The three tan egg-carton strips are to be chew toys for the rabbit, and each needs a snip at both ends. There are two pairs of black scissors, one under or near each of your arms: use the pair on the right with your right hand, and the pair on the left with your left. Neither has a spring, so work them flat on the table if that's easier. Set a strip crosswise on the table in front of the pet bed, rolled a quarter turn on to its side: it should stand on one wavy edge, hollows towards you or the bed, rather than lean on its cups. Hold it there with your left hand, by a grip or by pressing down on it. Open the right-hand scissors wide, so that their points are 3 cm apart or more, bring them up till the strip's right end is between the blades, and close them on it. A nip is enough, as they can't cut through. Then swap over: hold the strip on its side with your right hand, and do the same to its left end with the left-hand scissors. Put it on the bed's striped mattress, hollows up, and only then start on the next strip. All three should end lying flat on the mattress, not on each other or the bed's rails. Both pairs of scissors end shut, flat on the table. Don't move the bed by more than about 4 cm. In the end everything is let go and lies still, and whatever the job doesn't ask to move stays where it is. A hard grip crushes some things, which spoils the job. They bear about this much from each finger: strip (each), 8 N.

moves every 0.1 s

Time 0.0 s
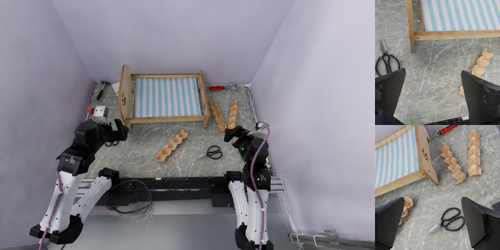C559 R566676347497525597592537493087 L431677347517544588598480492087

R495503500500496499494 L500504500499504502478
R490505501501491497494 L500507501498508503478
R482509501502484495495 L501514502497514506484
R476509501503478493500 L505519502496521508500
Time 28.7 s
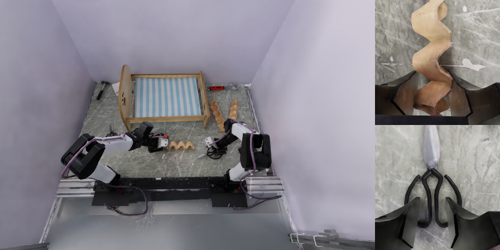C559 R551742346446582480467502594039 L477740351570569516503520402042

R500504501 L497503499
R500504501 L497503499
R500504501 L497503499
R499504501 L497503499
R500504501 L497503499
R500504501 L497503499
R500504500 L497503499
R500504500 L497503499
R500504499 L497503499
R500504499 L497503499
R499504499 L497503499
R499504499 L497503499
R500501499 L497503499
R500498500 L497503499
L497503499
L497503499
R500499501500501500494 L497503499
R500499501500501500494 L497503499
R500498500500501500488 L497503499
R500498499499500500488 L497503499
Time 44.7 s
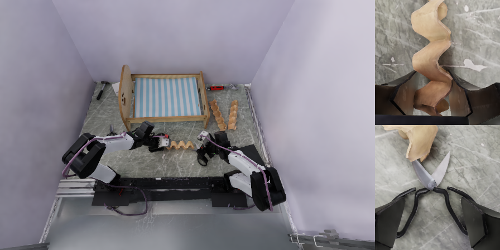C559 R535742348441572537554501584086 L477740351569571516502520402042

L497502498
L497502498
L497502498
L497502498
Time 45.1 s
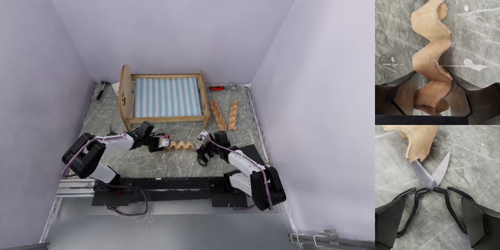C559 R535742348441572537554501584086 L477740351569571516502520402042

L497502498
L497502498
L497502498
L497502498
L497502498
L498502498
R499499501501496501500 L497502498
R499498502501492501500 L497502498
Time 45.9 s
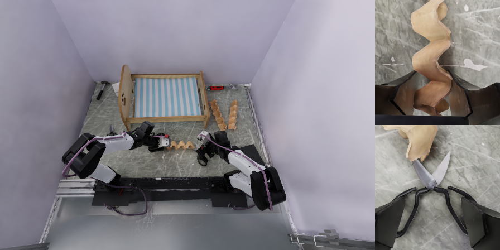C559 R535742348441572536554501584086 L477740351569571516502520402042

R500498502501486501500 L497502498
R500499503501482501500 L498502498
R500499502501482501500 L497502498
R499500501502483501500 L497502498
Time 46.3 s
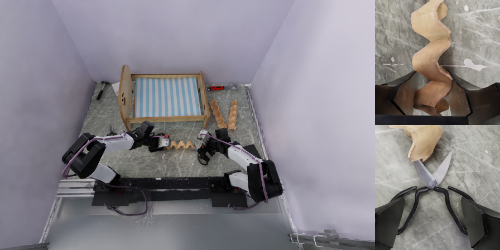C559 R535742349437573527542503591086 L477740351569571516502520402042

R499502498502488501500 L497502498
R499505498502492501500 L497502498
R500505498502495501500 L497502498
R500504498501497502500 L497502498
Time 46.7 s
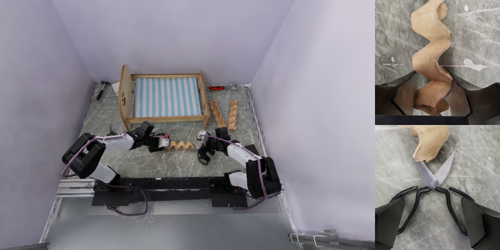C559 R534742349435573523535501594086 L477740351569571516502520402042

R501504498 L497502498
R501504498 L497502498
R501504498500498501494 L497502498
R501504498500499501494 L498502498
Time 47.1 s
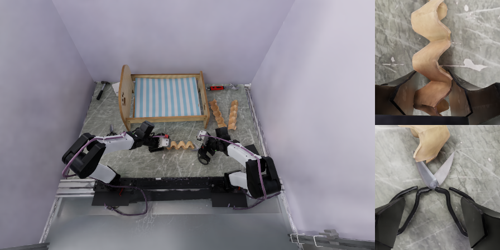C559 R534742349435572523534501594085 L477740351569571516502520402042

R501504498500499501488 L497502498
R501504496499499501488 L497502498
R501504496499499500488 L497502498
R501504495499500500488 L497502498
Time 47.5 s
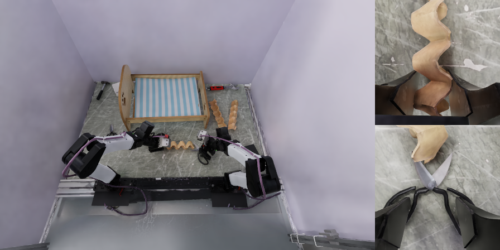C559 R534742350434571523533500594070 L477740351569571516502520402042

R501503495498500500488 L497502498
R501504495498500499488 L498502498
R502504495498501498488 L497502498
R503504495498501498488 L497502498
